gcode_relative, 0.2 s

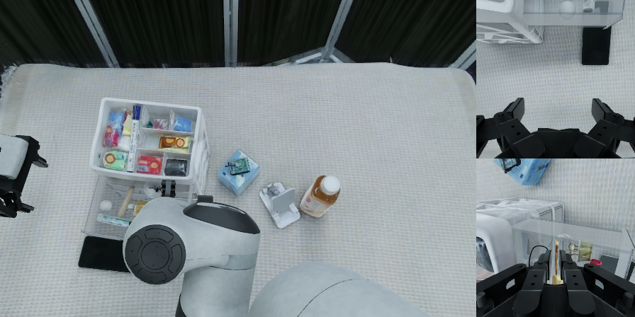R 329 140 173, 37 16 -92, -93 -1 -38, 12. L 351 410 200, -1 -8 -100, -100 5 0, 85. Camera 173 -5 884, 36 1 -93, 6 -100 1

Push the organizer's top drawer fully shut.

T1 G91 G1 X-3.4 Y0.2 Z11.7 A0.0 B0.0 C0.0 S11.8
